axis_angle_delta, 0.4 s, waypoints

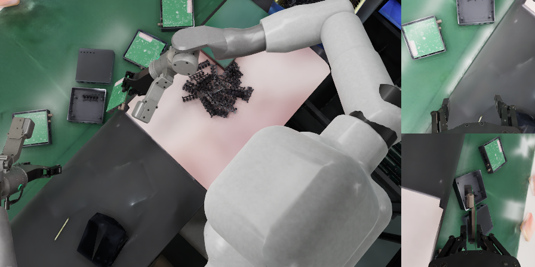R 470 -6 142, 40 54 -74, 74 28 61, 14. L 479 290 170, 16 -20 -97, -79 -62 0, 72. Camera 132 68 1154, 11 -12 -99, -73 -68 0

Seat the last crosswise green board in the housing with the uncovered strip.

right position: 3.0 4.1 -2.0; rotation: -0.29 -0.96 0.04 9.3; gripper: 0.0
left position: 0.0 0.0 0.0; rotation: -0.81 -0.04 0.58 0.6; gripper: 7.2
